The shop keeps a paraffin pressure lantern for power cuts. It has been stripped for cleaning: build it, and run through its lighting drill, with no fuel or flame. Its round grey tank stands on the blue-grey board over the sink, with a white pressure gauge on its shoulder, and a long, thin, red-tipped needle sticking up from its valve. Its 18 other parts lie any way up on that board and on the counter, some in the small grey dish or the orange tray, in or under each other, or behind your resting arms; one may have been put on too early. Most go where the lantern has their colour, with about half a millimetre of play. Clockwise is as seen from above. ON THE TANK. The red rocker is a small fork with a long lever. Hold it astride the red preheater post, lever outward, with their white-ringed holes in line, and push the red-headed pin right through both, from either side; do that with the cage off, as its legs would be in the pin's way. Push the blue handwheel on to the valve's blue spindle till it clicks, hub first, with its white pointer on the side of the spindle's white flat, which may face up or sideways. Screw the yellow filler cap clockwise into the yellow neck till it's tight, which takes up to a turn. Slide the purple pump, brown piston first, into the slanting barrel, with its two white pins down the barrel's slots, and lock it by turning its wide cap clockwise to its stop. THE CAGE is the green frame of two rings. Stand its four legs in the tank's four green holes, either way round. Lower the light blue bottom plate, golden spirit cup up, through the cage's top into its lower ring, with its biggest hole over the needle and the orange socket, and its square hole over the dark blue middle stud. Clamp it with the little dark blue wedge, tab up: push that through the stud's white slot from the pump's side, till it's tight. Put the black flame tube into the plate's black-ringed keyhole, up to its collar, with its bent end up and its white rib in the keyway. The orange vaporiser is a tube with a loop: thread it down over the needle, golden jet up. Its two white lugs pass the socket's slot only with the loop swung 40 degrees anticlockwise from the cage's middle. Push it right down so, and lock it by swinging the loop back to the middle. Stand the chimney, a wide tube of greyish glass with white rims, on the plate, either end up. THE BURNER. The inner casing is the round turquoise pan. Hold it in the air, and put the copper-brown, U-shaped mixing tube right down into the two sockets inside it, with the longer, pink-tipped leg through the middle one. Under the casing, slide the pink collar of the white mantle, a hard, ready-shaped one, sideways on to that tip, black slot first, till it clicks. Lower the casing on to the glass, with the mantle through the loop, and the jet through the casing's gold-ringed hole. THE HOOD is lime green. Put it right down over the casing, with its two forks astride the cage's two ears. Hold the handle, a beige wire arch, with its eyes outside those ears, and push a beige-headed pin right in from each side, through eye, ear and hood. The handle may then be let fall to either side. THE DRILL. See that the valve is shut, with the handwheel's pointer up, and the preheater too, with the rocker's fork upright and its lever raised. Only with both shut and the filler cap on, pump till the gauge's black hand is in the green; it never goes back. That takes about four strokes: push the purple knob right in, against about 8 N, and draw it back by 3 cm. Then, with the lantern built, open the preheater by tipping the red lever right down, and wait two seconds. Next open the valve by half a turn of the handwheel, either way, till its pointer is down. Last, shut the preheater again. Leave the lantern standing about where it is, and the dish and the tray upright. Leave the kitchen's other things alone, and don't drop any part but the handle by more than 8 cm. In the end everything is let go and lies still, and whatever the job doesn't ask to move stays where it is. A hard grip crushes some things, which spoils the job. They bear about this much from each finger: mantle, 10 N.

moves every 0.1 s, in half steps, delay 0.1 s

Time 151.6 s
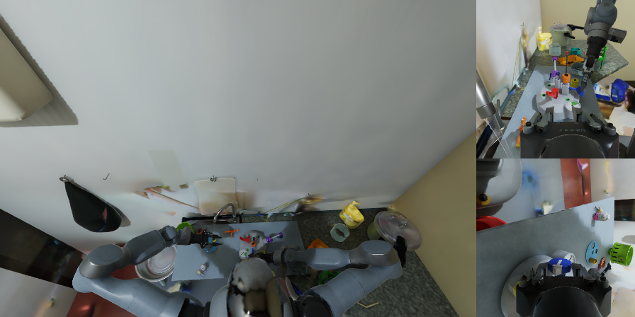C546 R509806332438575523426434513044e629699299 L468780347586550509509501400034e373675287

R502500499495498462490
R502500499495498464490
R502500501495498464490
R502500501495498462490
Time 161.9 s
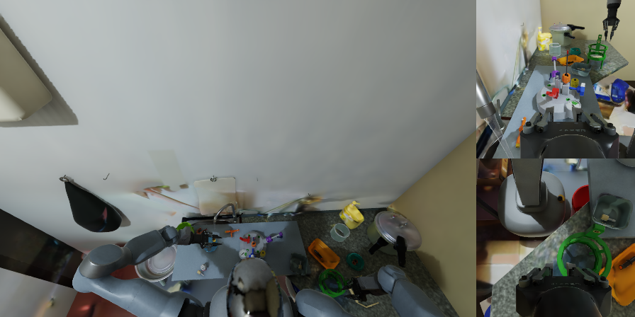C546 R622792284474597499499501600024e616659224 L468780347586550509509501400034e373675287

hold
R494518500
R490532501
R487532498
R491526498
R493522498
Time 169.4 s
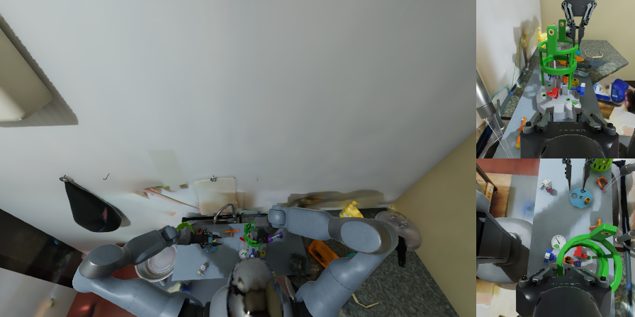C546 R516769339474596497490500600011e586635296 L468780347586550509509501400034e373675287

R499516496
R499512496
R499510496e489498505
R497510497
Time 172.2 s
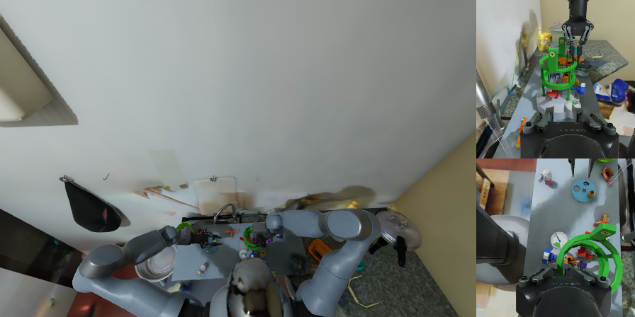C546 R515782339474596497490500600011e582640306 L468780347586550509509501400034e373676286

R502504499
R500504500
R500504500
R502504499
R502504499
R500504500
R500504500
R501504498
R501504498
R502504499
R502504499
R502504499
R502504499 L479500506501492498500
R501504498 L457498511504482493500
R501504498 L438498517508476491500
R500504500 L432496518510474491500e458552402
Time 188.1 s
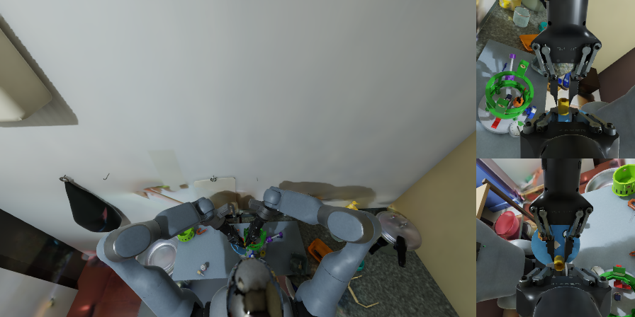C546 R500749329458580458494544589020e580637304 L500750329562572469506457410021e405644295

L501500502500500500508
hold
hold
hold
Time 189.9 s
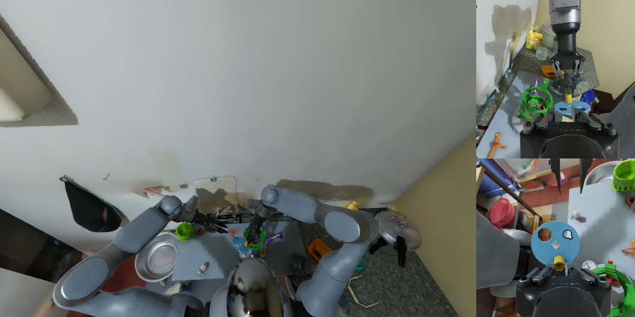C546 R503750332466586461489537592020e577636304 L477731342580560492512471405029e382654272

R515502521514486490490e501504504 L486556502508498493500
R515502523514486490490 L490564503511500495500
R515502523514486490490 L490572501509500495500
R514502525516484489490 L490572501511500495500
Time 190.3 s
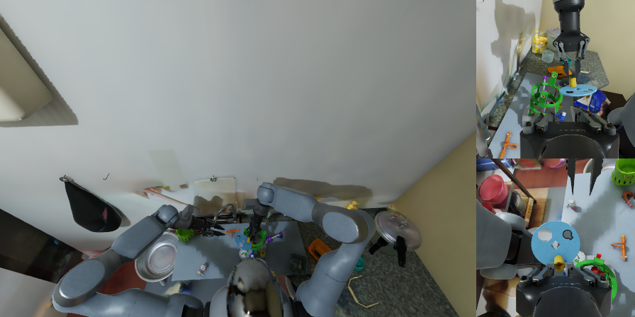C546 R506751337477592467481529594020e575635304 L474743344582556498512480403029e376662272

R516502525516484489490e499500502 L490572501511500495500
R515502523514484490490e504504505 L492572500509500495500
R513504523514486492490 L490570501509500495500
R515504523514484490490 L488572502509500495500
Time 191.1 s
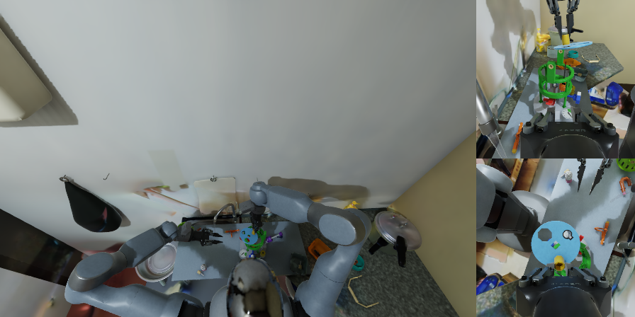C546 R513752348498599486463513592020e571634303 L469772346586551506509497400029e371676280

R509504510507492494490 L491542505
R513504517512486490490 L497514503
R521504529521480485490e499498498 L501498504
R523504529521478485490e504502501
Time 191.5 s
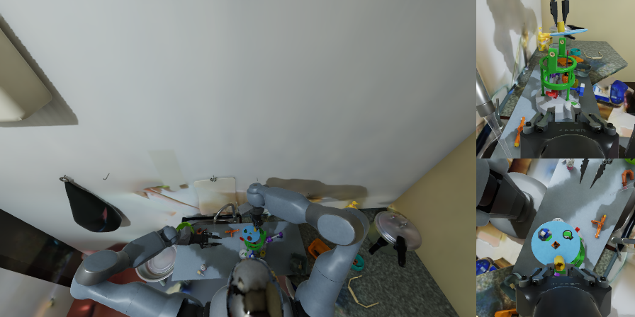C546 R516752353506600495455507589020e570634303 L468780347586550508510499400029e370680283

R516506520516482489490
R513506517512486490490
R509508510506490492490
R508512506503496495490e513512517
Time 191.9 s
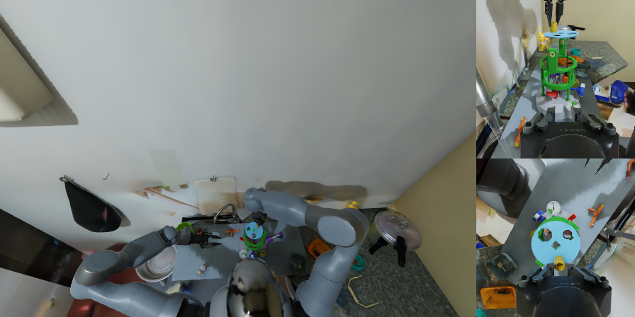C546 R519753358514599507445502584020e570634303 L468779347586550508510499400029e370680283

R507516504503498497490e518516520
R502514499
R502512499502496499490
R503510503
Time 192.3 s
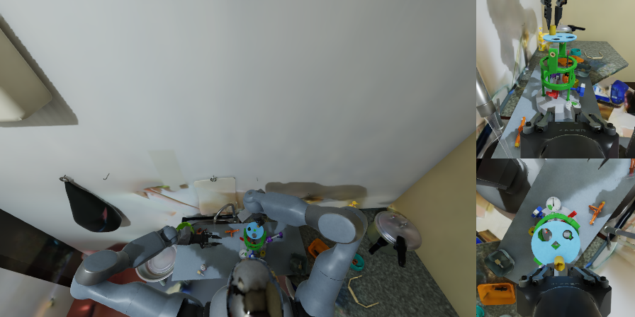C546 R520756359515598510444501583020e571635305 L468779347586550508510500401029e370680283

R504512501501498498490
R504510501
R504506499e510510512
R504504499e511510509
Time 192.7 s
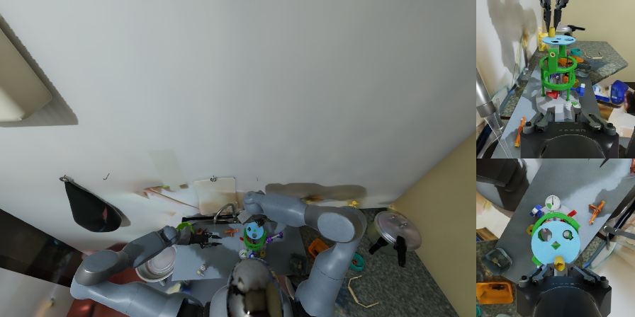C546 R520757359516598511442500582020e571636306 L468779347586549508510500400029e370680283

hold
hold
hold
R502508499
R500518500502498499490
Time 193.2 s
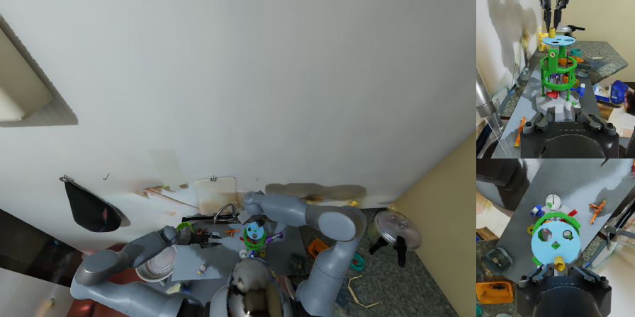C546 R521758359516598511443500582020e572637307 L468779347586549508510500400029e370680283

R502528499
R503534497
R504544499
R504550499
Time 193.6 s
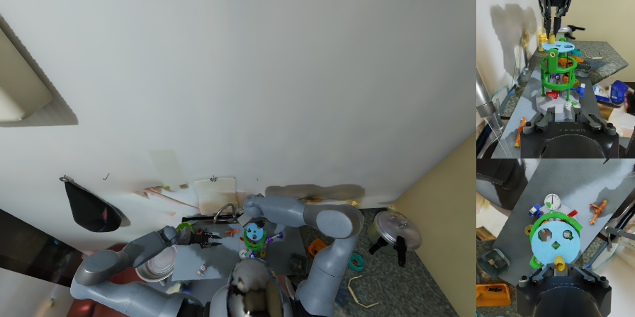C546 R520763359516598512442499581020e571639310 L468779347586549508510500400029e370680283

R503554497
R503554497
R503550497
R503542497
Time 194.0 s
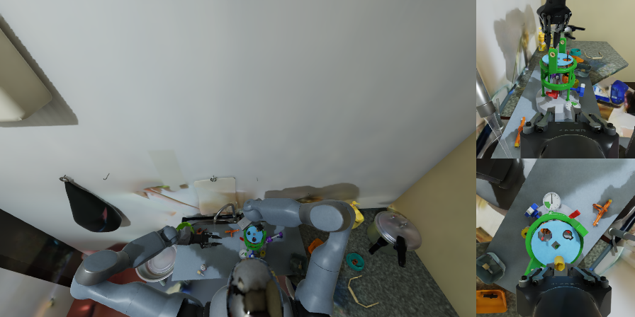C546 R520775359516598512442499581020e570643316 L468779347586549508510500400029e370680283

R503532497
R502518499
R502516499
R502518499
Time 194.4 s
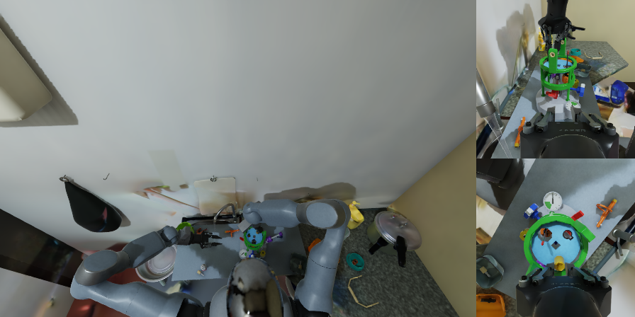C546 R520779359516598512442500581020e569645319 L468779347586549508510500400029e370680283

R504518499
R502514499
R502512499
R502512499
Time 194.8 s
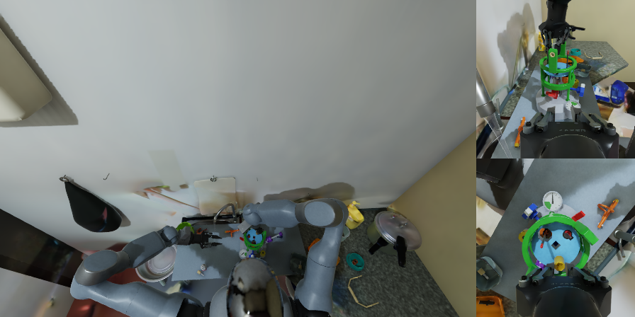C546 R520782359516598512442500581020e568647321 L468779347586549508510500400029e370680283

R502512501
R502512499
R502508501
R502504501
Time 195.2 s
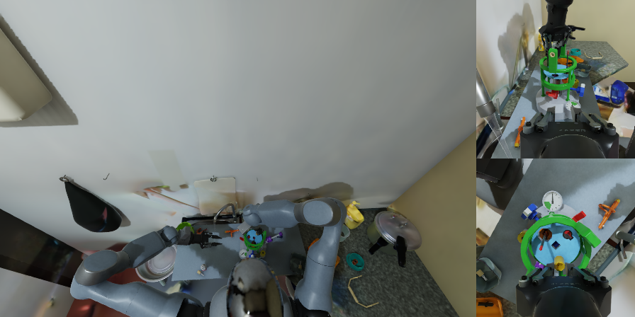C546 R520784359516598512442500581020e568648322 L468779347586549508510500400029e370680283

hold
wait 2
R501504502
R500508500
R500512500
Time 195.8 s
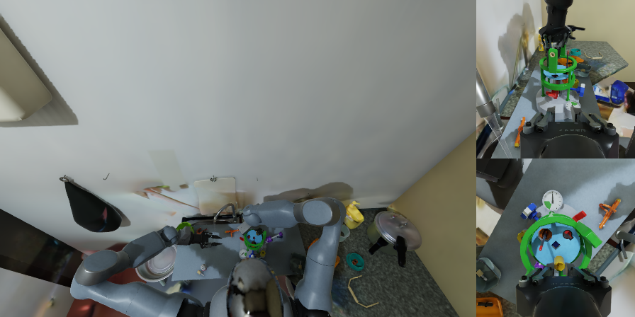C546 R521784359516598512442500581020e567648322 L468779347586549508510500400029e370680283

R500516500
R500516500
R500516500
R500514500
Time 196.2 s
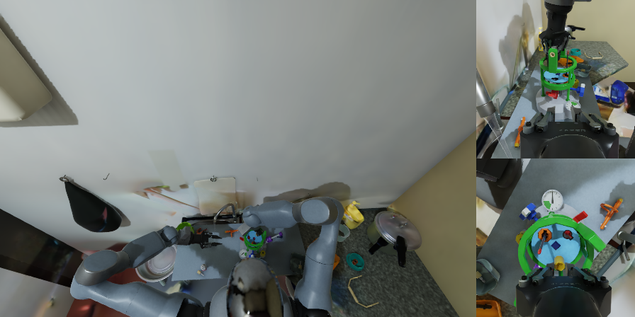C546 R521788359516598512442500581020e567650324 L468779347586549508510500400029e370680283

R500512500
R500508500
R500508500
R500510500
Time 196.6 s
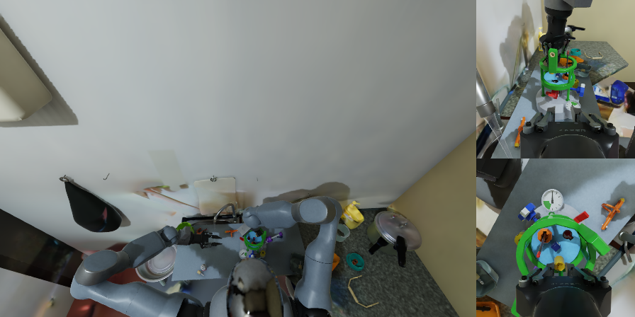C546 R521790359516598512442500581020e566651325 L468779347586549508510500400029e370680283

R500510500
R500506500
R500504500
R500504500
R500504500
R500504500
R500504500
R500504500
R500504500
R500504500
R500504500
R500504500
R500504500
R500504500
R500502500
hold
R500500500500500500514
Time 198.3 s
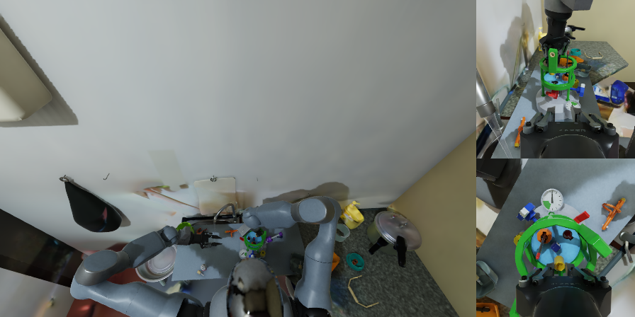C546 R521791359516598512442500581020e566652326 L468779347586549508510500400029e370680283

R500500500500500500505
hold
hold
hold
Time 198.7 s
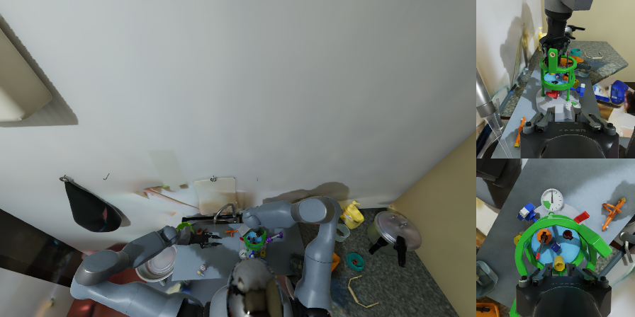C546 R521791359516598512442500581025e566651325 L468779347586549508510500400029e370680283

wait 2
R497478497
R492454494
R486434494
R488428493
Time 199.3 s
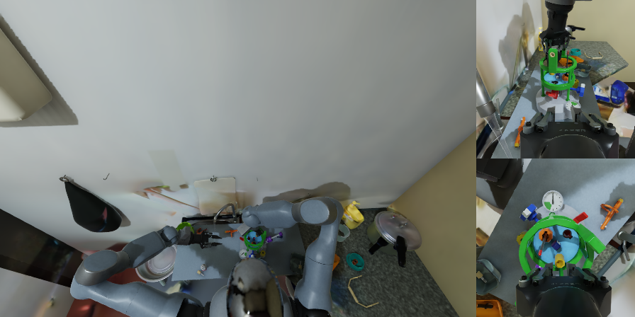C546 R520785358517598512442500581025e567648322 L468779347586549508510500400029e370680283

R491414497
R496400499
R495392506
R495388506
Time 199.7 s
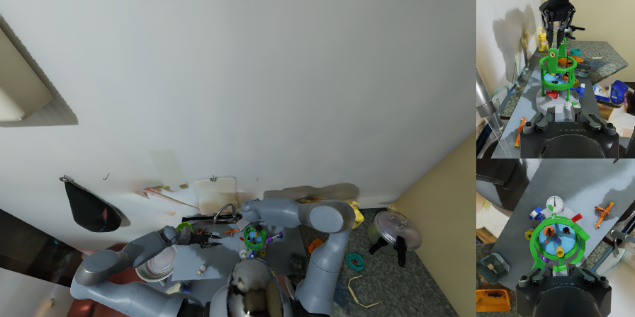C546 R519767357517598511442501581025e569640313 L468779347586549508510500400029e370680283

R495432506
R495476506
hold
hold
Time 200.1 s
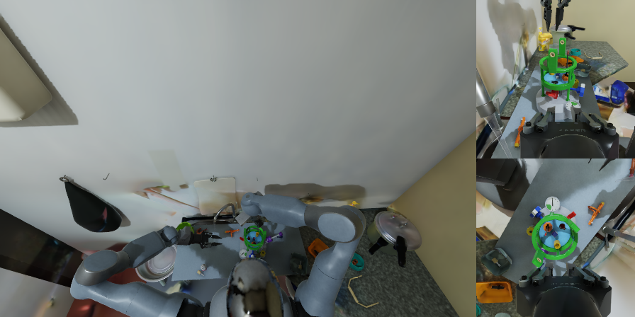C546 R519756358516598512442500581025e573636306 L468779347586549508510500400029e370680283

hold
R507492504501502502500e507498496
R531476526502512506500e528496481
R564450554504524513500e554494463
R600426574508534520500e581496444
R631412582510542526500e603504427
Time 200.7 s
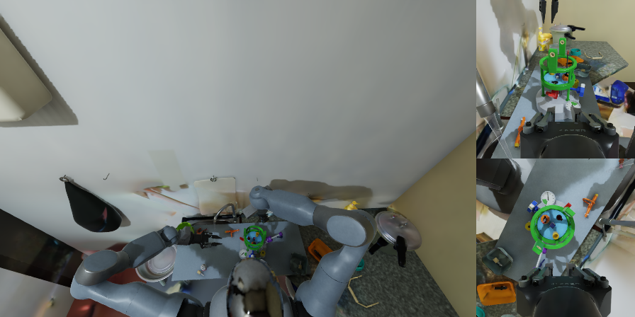C546 R531748366510599512454493589025e583636299 L468779347586549508510500400029e370680283

R660408575508548535500e616518415
R686412563511550543500e626534404
R703428543510548547500e628556397
R704456520507546552500e623576402
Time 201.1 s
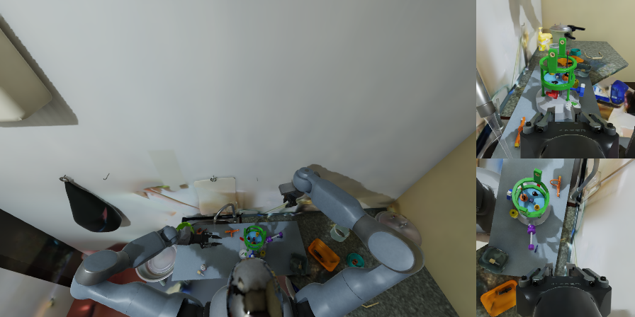C546 R561733377489598517485482597025e603641284 L468779347586549508510500400029e370680283

R694490500506542555500e615596409
R675524483506536555500e603614419
R645556475505528553500e589624434
R611578473503522551500e572626453
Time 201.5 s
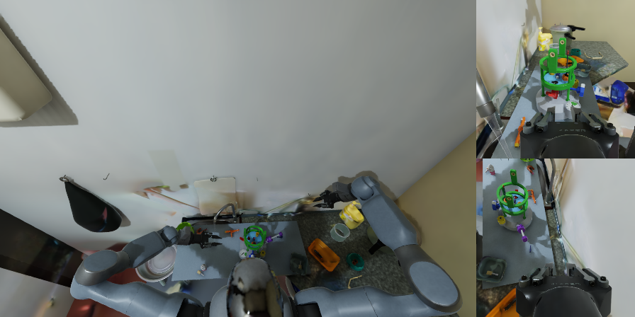C546 R598734376458587527519479596025e626661266 L468779347586549508510500400029e370680283

R575590473501516546500e554622471
R547592477501510539500e539610484
R523580485501504531500e526592496
R510562493500502521500e517570501
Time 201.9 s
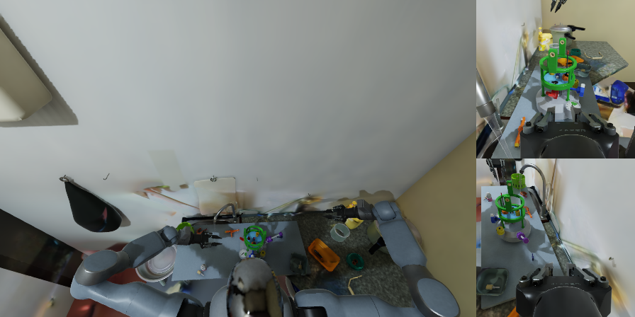C546 R611752370436570532533487594025e637684260 L468779347586549508510500400029e370680283

R503536497500502513500e509542502
R504512499e502514501
R502498501
R502496501
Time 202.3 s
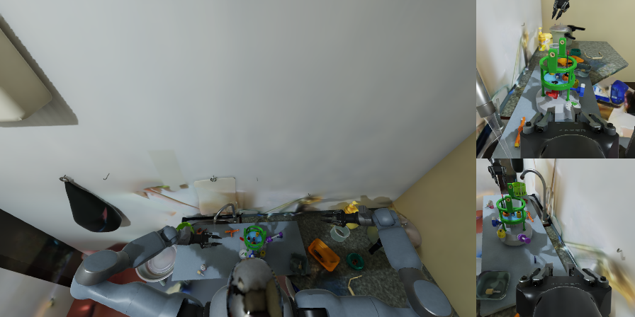C546 R612759369431565532534490593025e639693260 L468779347586549508510500400029e370680283

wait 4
R500514500501500502500e502512501
R498556499500500508500e506544507
R486612496499500517500e508586514
R462658493497496524500e504616528
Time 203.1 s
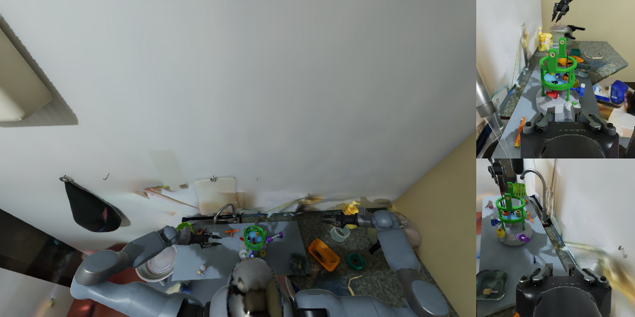C546 R611766369428562533535491593025e639699262 L468779347586549508510500400029e370680283

R425678493497490526500e495632545
R390680495497484524500e482634560
R366666492498478521500e470624567
R360636494499476517500e463604572
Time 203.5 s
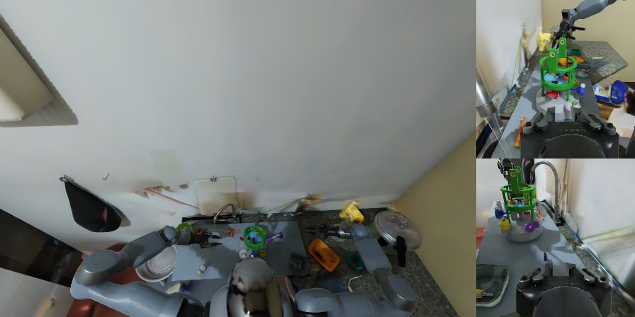C546 R594802367416549524526498596025e637724271 L468779347586549508510500400029e370680283

R382596496499480511500e464574561
R425554500500486506500e477542540
R471520502e489516518
R497504505
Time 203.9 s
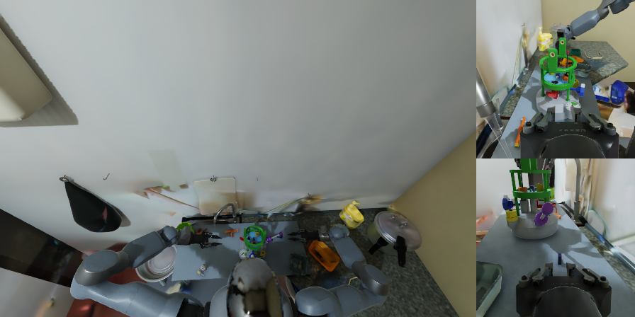C546 R573819366410542512514500599025e631738281 L468779347586549508510500400029e370680283

hold
hold
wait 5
R484508501502502499500
R471514502
